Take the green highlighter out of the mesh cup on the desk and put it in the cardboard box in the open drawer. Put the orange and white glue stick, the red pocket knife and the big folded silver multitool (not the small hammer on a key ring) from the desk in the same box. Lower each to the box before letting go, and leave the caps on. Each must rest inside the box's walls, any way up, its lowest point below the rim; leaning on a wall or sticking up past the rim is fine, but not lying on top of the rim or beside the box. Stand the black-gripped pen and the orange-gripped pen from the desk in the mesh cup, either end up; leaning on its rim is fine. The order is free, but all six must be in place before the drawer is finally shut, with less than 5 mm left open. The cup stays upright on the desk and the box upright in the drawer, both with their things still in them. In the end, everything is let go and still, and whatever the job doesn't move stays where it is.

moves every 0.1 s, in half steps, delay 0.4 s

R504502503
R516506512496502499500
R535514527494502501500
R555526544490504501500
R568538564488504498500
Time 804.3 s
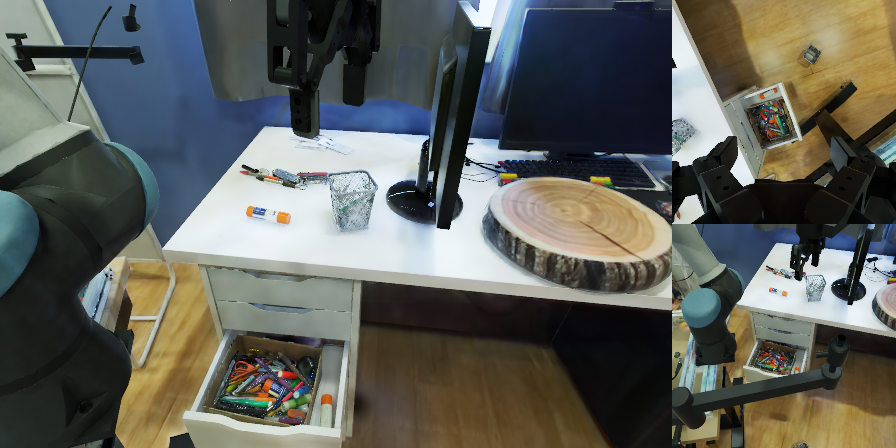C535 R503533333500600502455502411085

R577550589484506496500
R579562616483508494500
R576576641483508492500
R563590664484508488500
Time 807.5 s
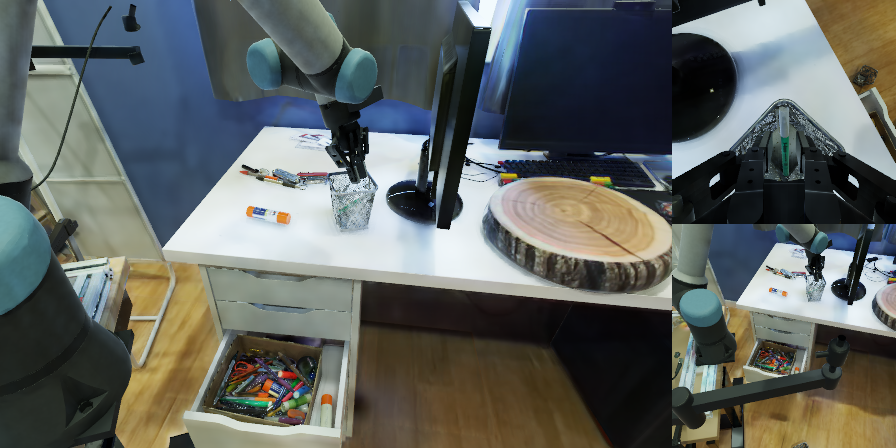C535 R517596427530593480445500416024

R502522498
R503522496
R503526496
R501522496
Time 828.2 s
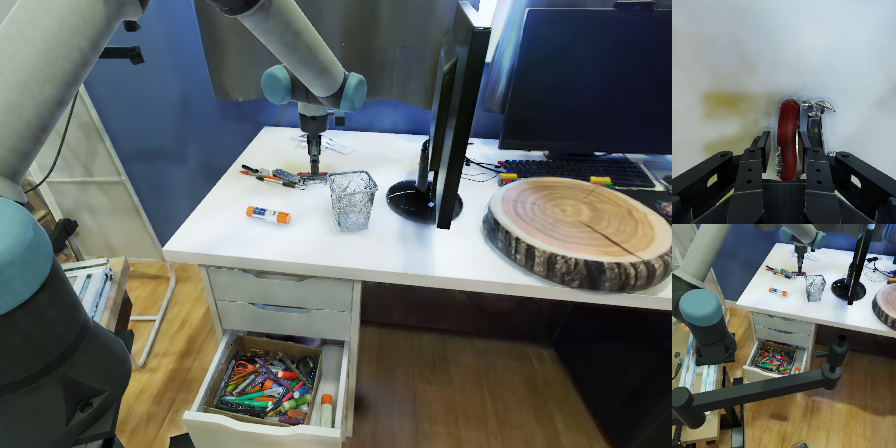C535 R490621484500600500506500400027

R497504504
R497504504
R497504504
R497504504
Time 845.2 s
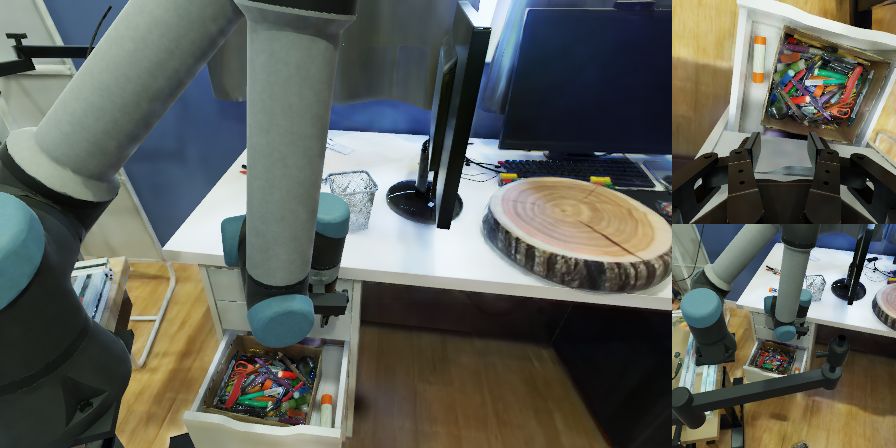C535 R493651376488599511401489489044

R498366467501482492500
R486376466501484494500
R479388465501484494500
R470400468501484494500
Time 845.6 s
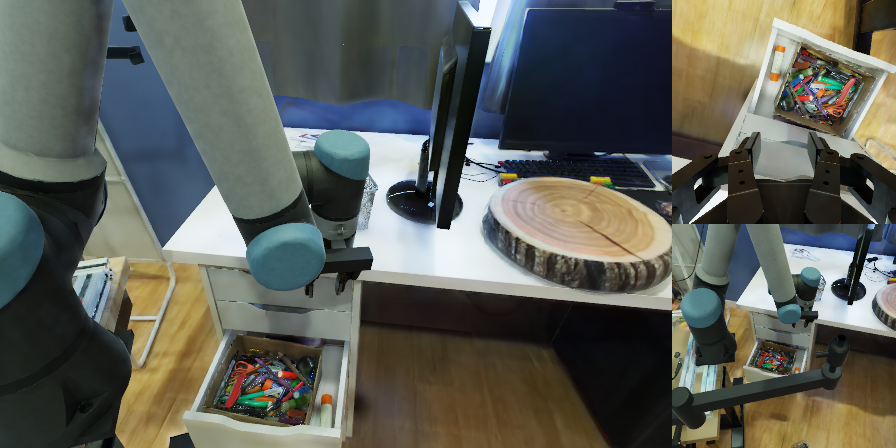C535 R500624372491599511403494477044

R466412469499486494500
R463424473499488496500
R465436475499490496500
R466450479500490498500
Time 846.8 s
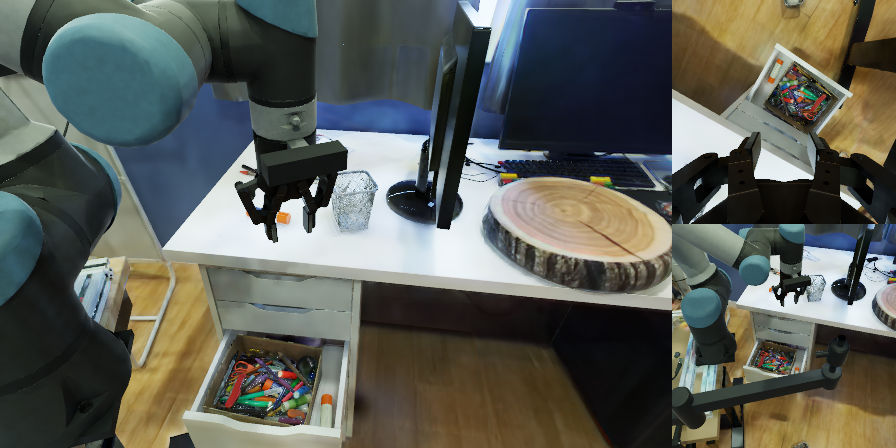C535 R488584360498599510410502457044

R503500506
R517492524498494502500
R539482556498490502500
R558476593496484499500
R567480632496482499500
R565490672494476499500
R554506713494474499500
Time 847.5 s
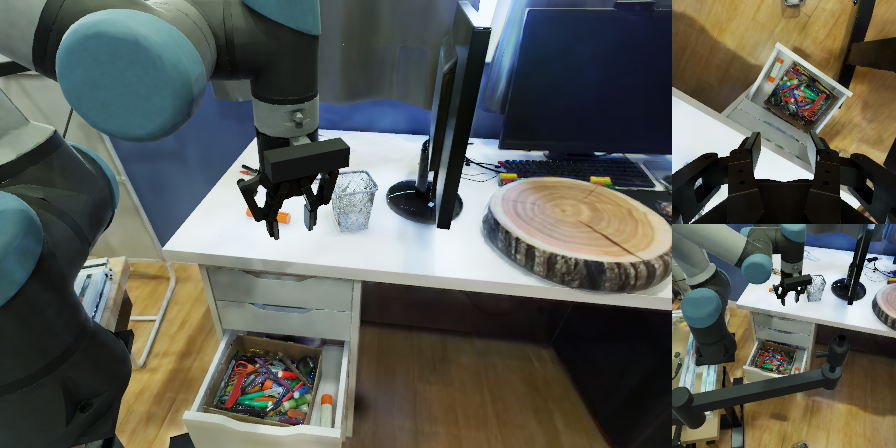C535 R489583362497599510411501455044

R531528746494472497500
R497552772495472495500
R458574781495472495500
R418592775497474495500
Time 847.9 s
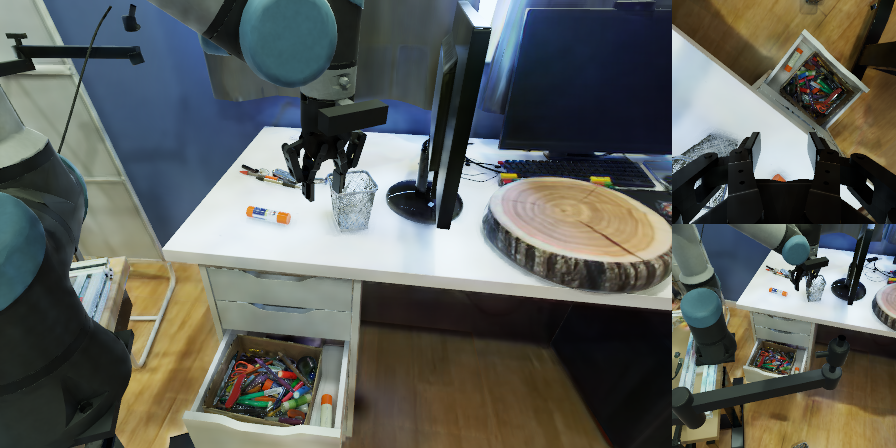C535 R501580387496600506417500444044

R389604753497476495500
R371608721497478495500
R371600678499482496500
R390582628498486498500
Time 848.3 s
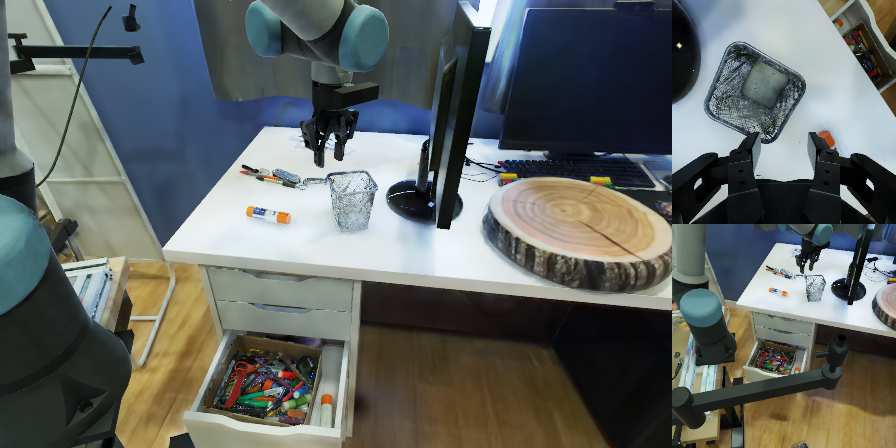C535 R499589435497600502428499431044

R425554577500492498500
R465526534
R491510509
R500504502
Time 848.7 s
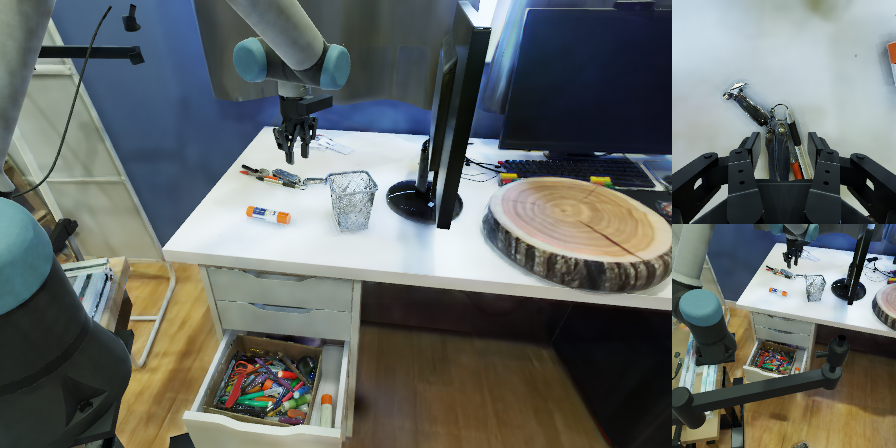C535 R477607473500600500438500422044

R500504502
R500502502
hold
hold
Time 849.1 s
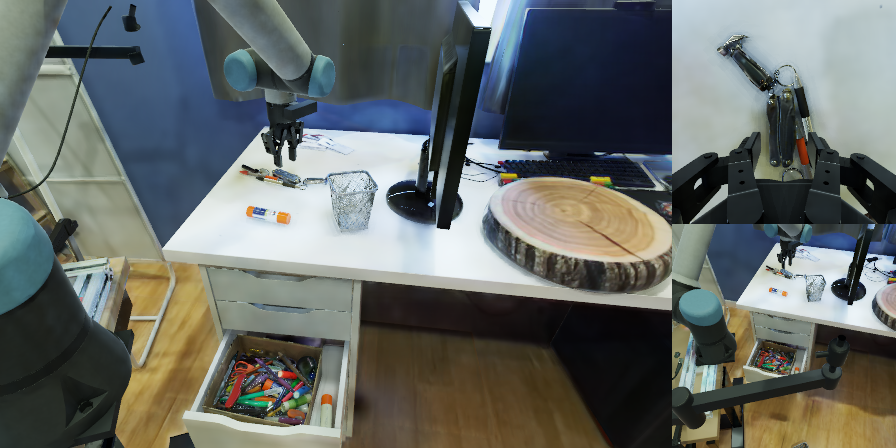C535 R470612479500600500440500420044

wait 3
R504510503
R508518503
R508526501
R506524501
R504526499
R504526499500498502500
R502524498
R502520498
R502514498
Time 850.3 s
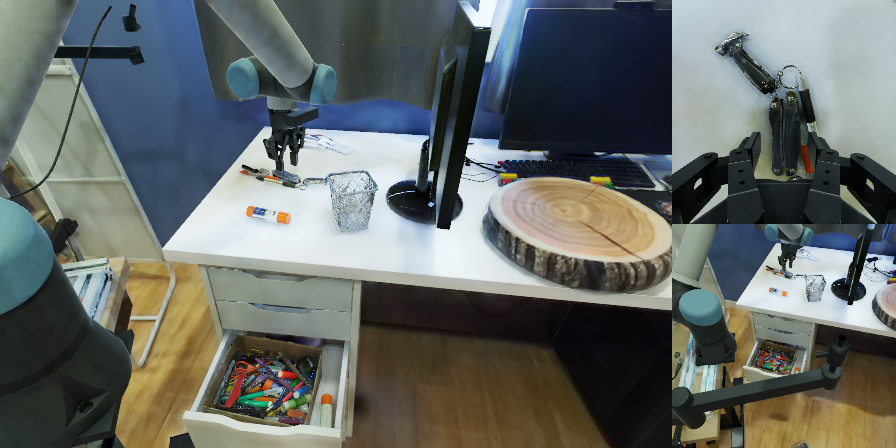C535 R471616480500600500439500420044

R500512498
R500510498
R500508498
R500504498
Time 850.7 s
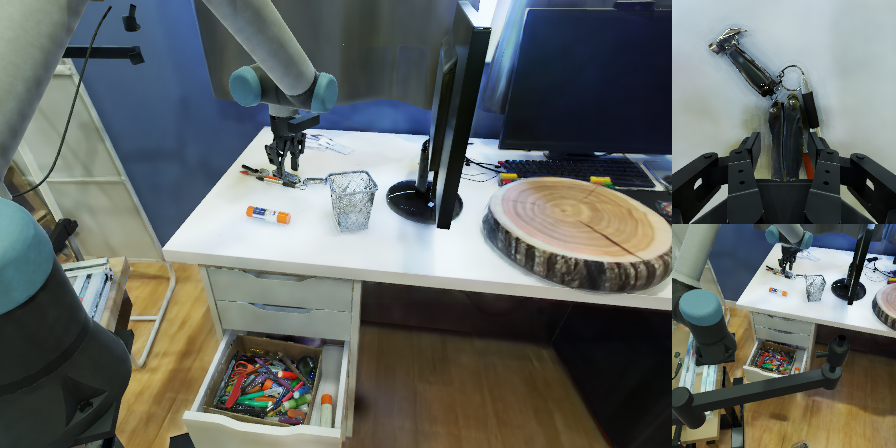C535 R471620480500600500440500420044

R500502498
R500502498500500500494
R500502498500500500494
R500500498500500500491
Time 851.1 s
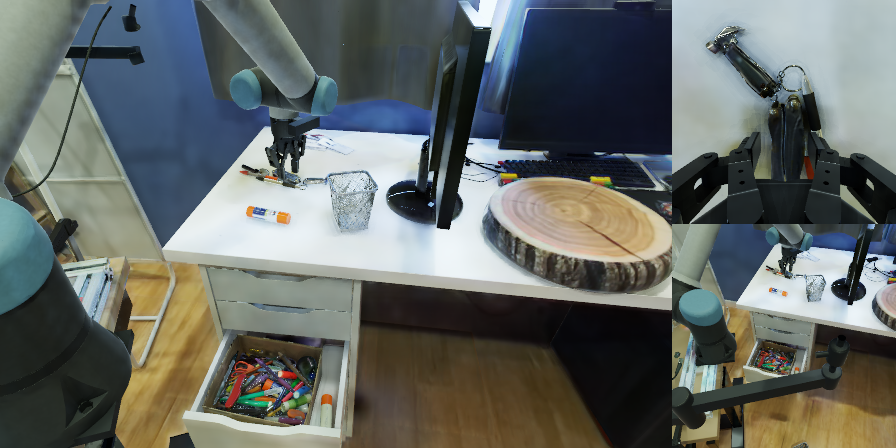C535 R471622480500600500440500420044

hold
R500500498498500500494
hold
R500498500500500500491
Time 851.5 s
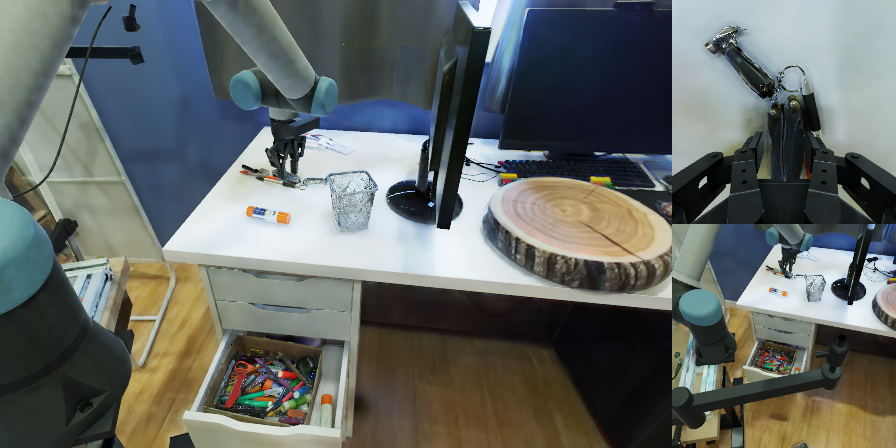C535 R471622480500600500440500420038

R500498500500500500493
R500498500500500500480
R500498500500500500480
R500498502500500500469
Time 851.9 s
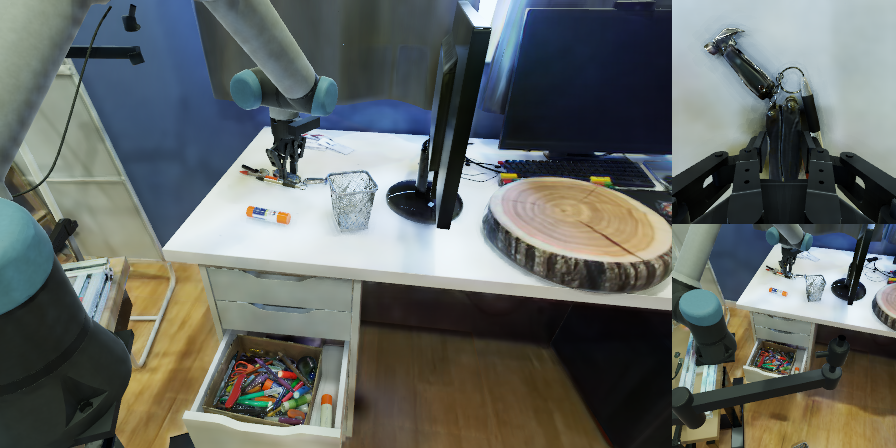C535 R471622480500600500440500420032

R500496502500500500469
R500488500500500500469
R500484500
R500476502
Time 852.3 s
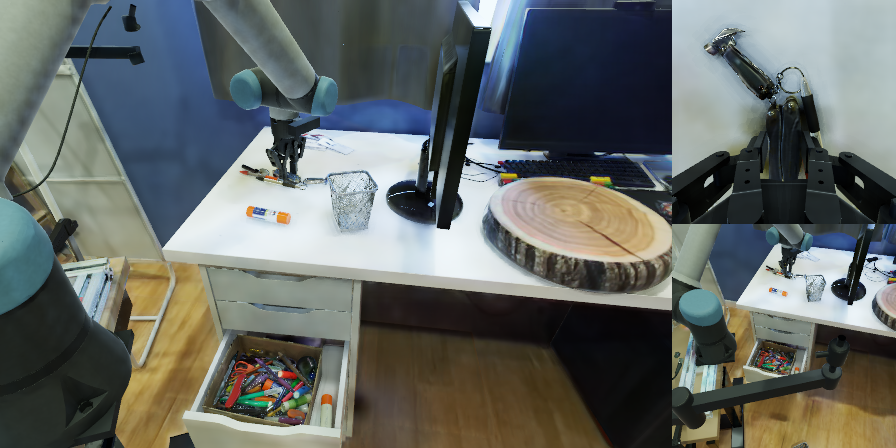C535 R471622480500600500440500420031

R500474502
R502472502
R502472502
R502472502
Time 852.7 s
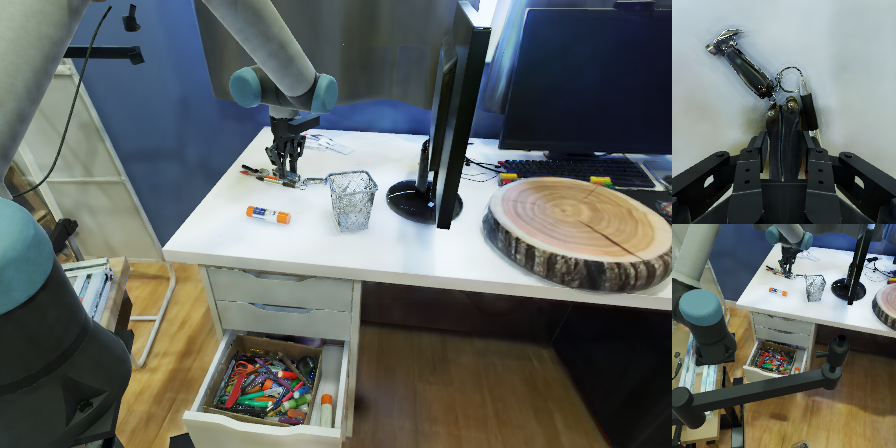C535 R471620479500600499440499420031

R502470502
R501478504
R501484504
R501490504
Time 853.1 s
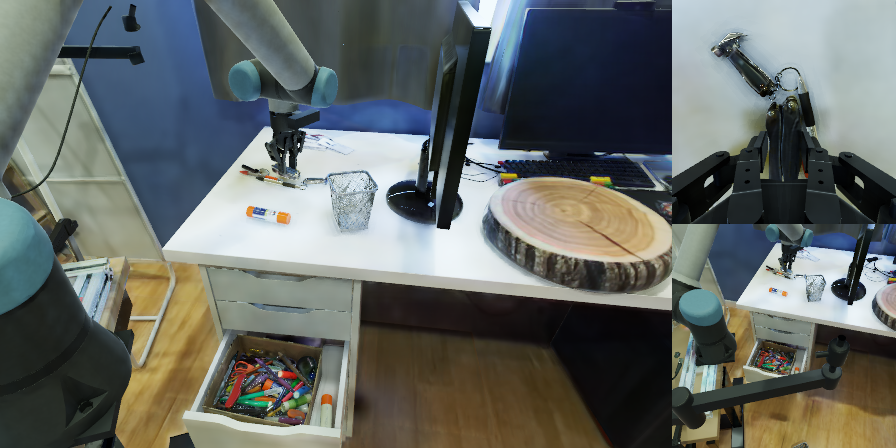C535 R471617479499600499440499420031

R502492502
R502492502
R502492502
R502494502
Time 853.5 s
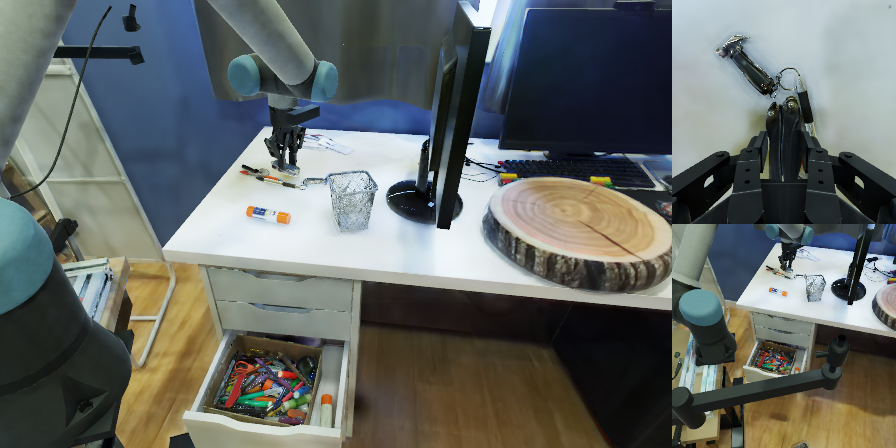C535 R471615479499600499440499420031

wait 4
R507492495
R527474477502502498490
R555448451502504498490
R583422421504508499490
R602400389505510497490
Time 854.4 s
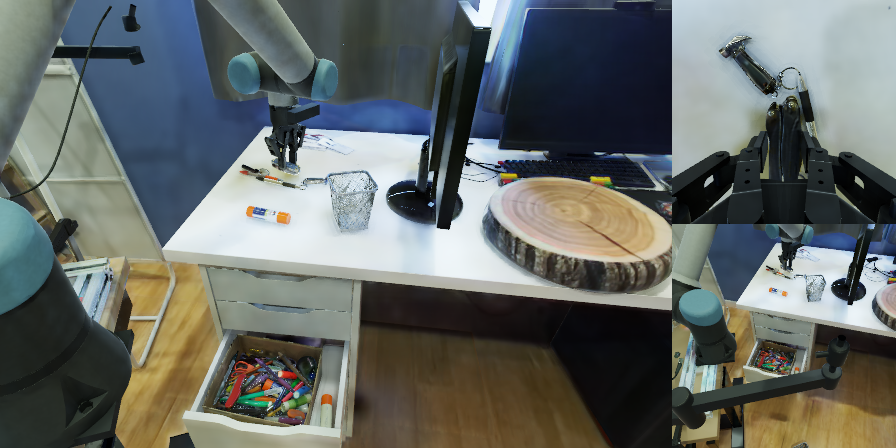C535 R471614480500600500440500420031

R610386358505512497490
R610378329505514495490
R601376304505516495490
R584384281505516493490
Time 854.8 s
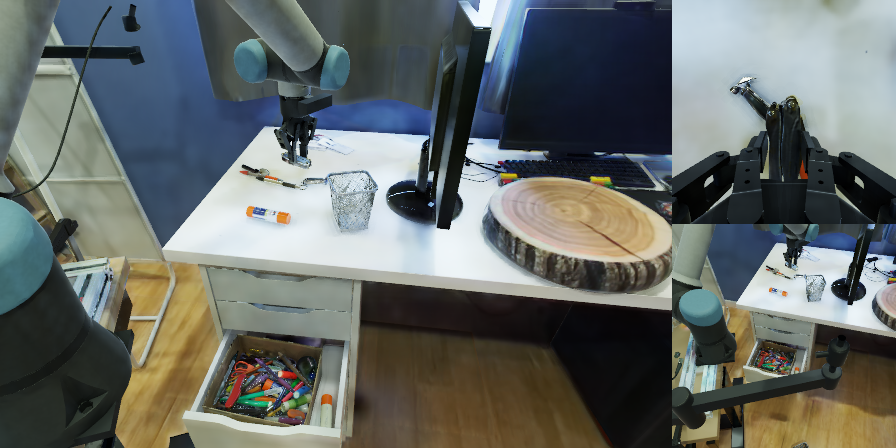C535 R482603470501600502438502422031

R562394268505516493490
R534412262503518490490
R508430265503518490490
R482452276501518490490
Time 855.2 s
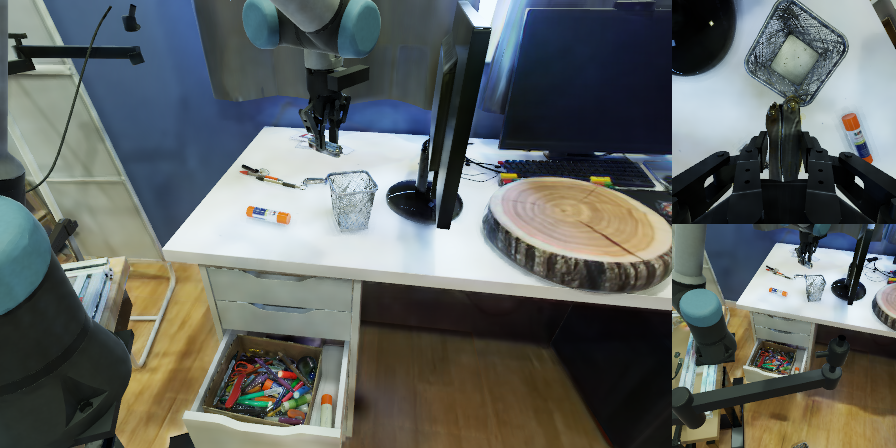C535 R501581439504600505431506428031

R464476293501518492490
R448494315499518492490
R439512338499516492490
R436526364497514492490
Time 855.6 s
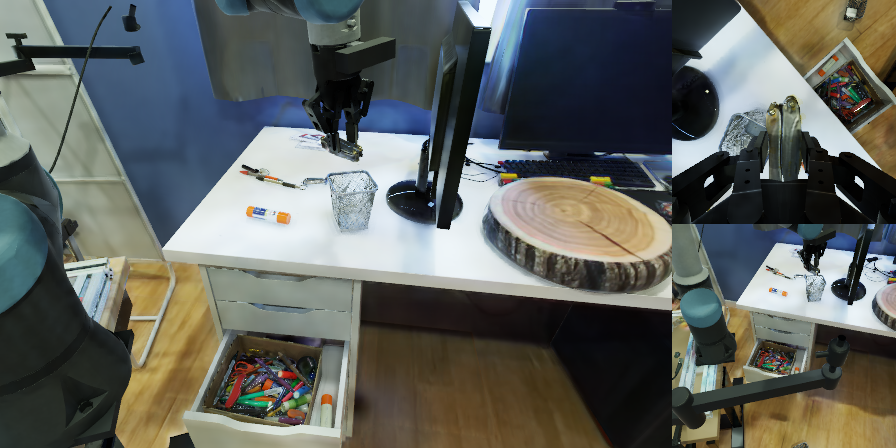C535 R507565397511599507424513436031

R438536389497514492490
R445540414497512494490
R454538435497510495490
R466532455498506498490
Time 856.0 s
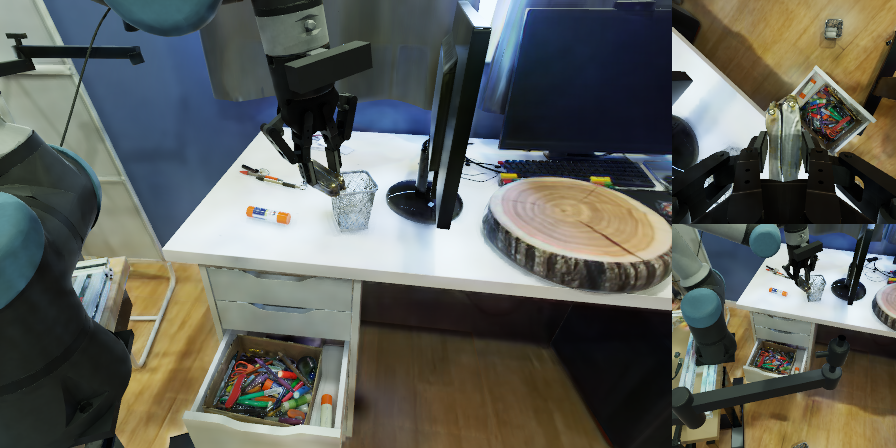C535 R498564364517598505418517445031

R479522473
R490512486
R497506495
R498506500
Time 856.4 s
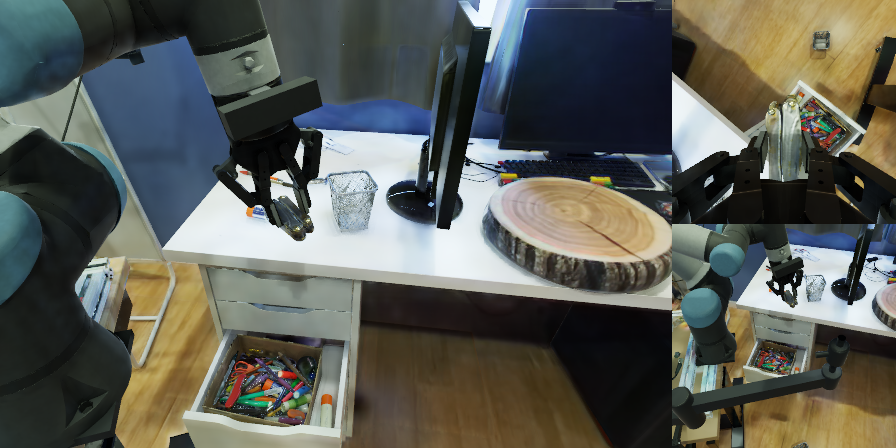C535 R489570349522598502415520450031

R498506500
R498506500
hold
hold
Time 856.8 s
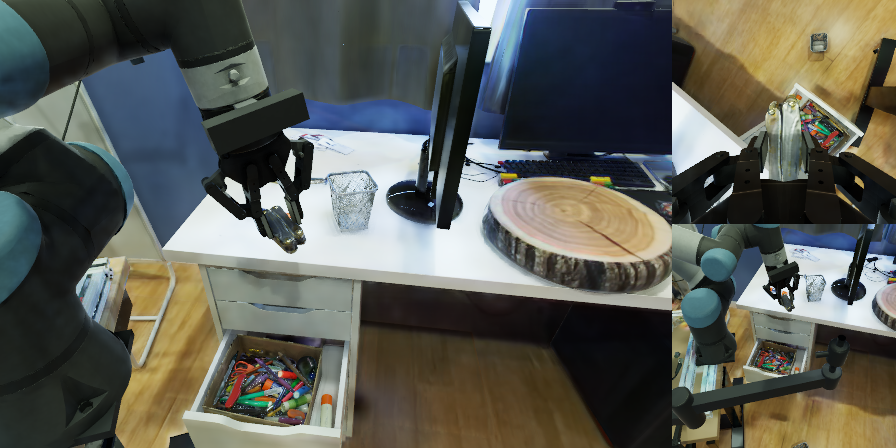C535 R487571347523597502415521451031

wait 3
R502500500
R508504503500502500490
R515510506500504502490
R523516509502506502490
R531520512504508503490
R538526515504510503490
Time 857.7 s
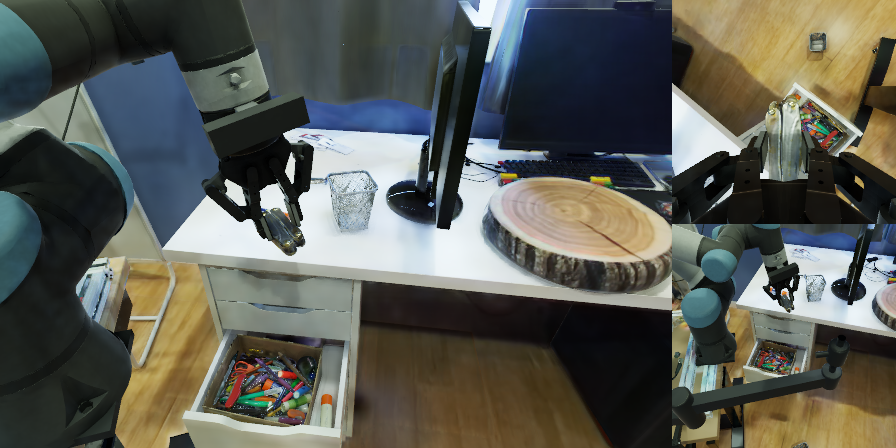C535 R487572347522598502415520451031

R544536520503510505490
R547546523505510507490
R551556527505512507490
R551566529505514507490
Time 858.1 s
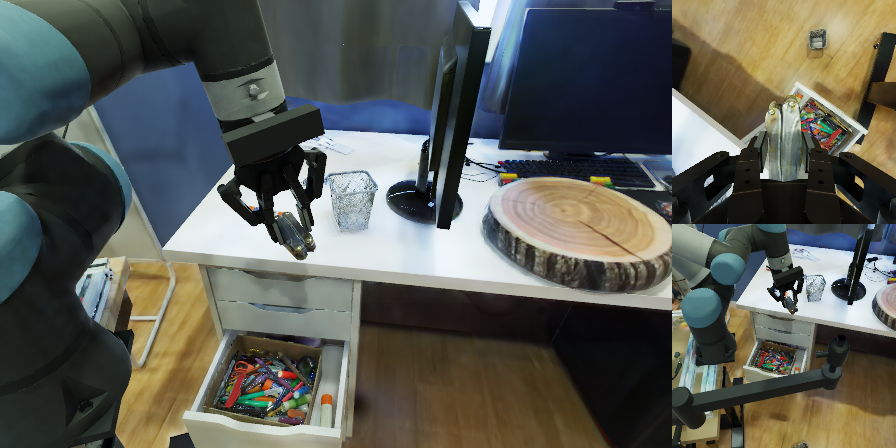C535 R491575348521598502413519455031

R550578533505516507490
R546590534505516509490
R542600536505516509490
R531610537505516509490
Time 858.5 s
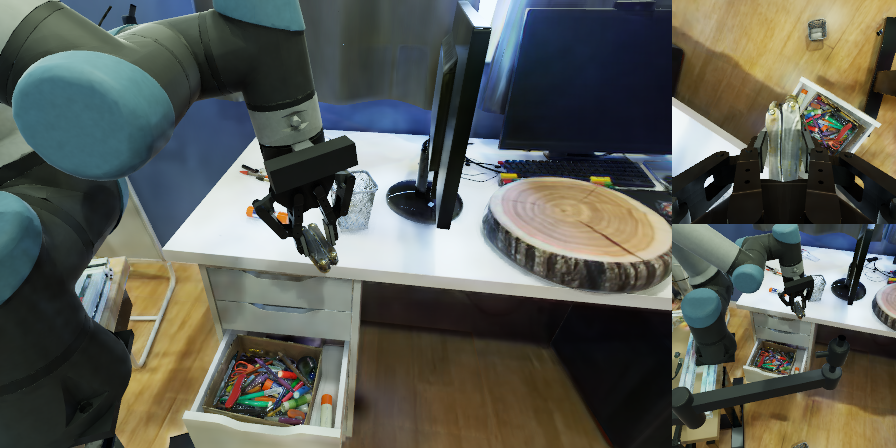C535 R500585352517599504409517461031

R523620537505518509490
R511630538505518511490
R501636536503518510490
R486642532503518510490
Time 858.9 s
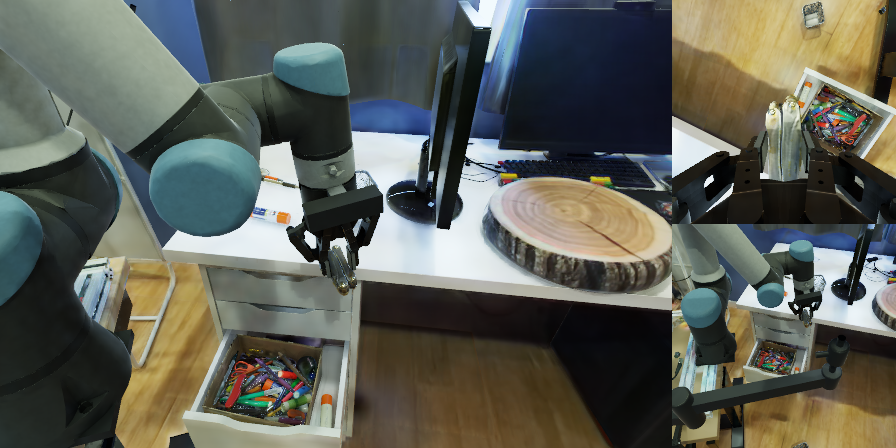C535 R507601358512599505405513471031

R474644531503520510490
R458646527503520510490
R447644521501518510490
R433640515501518510490
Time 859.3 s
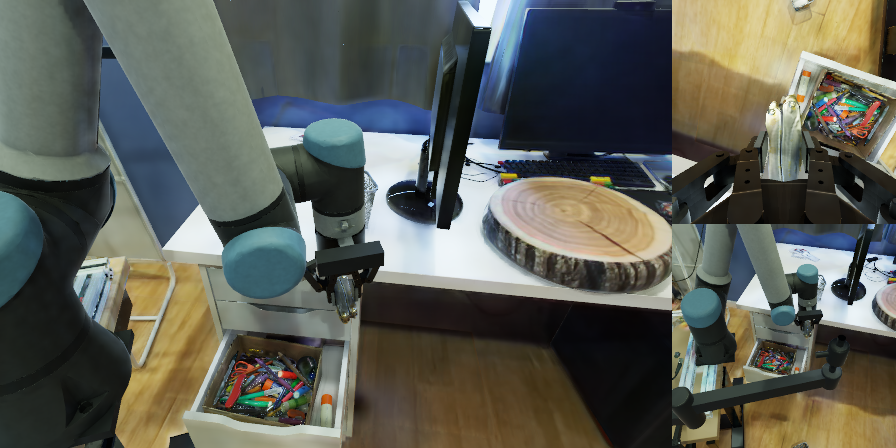C535 R508625365506600506402507482031

R426632510501518510490
R416624507501518510490
R413614500499516510490
R408604496499514508490
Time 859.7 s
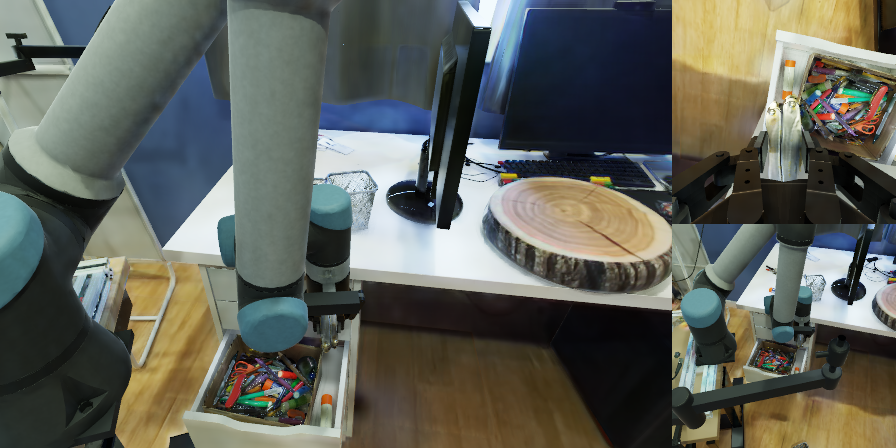C535 R500651369500600507400501494031

R408594492499514508490
R411582490499512508490
R417570489499512508490
R423558488499510506490
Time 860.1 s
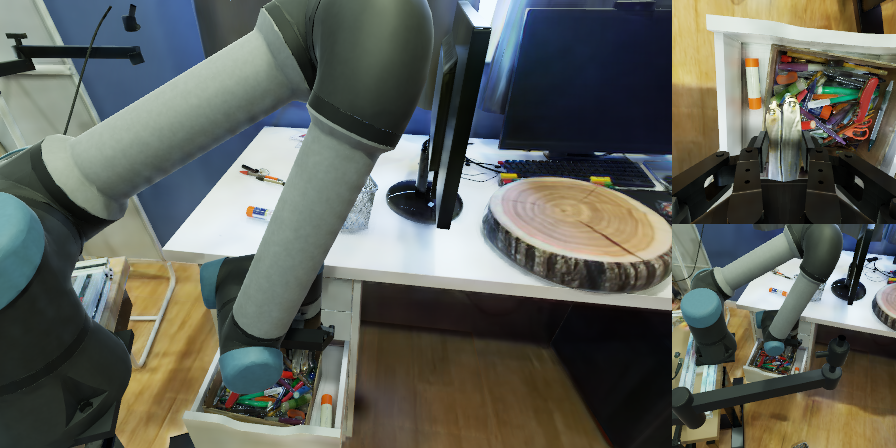C535 R485673370495600507400494505031

R433546487499508504490
R447536489499506504490
R461526493500506502490
R476516497
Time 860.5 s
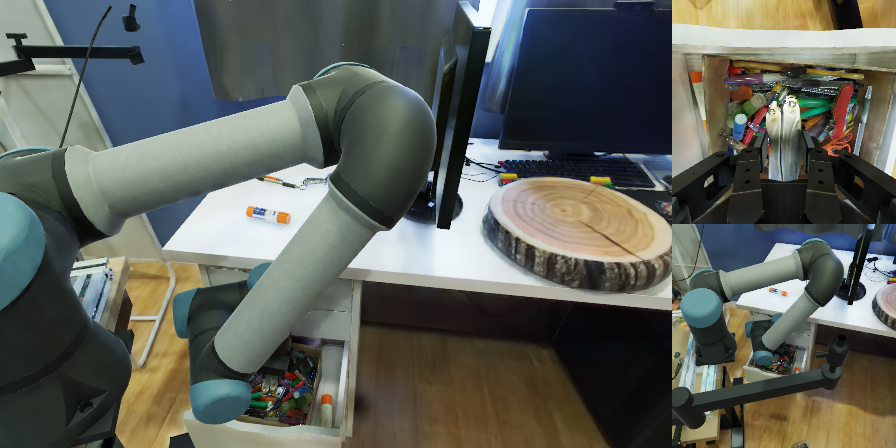C535 R469687368490599507401490512031

R490508499
hold
hold
hold
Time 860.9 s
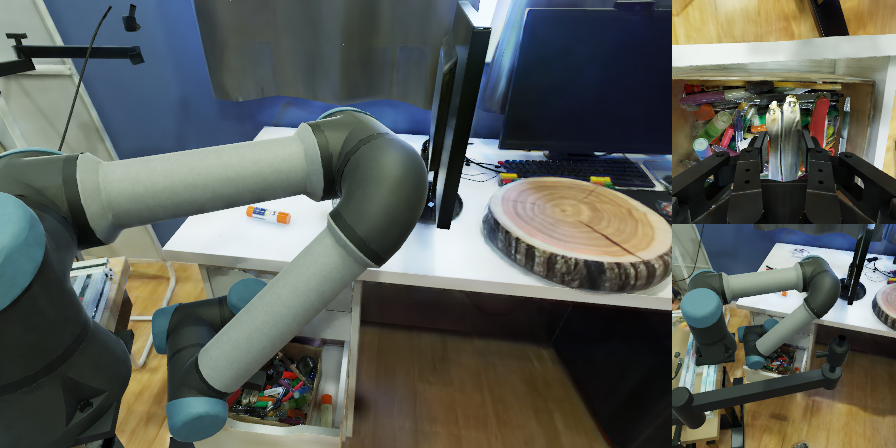C535 R460694366489599507402488516031

hold
R500508500
R500514500
R500518500
R502518500
R500518500
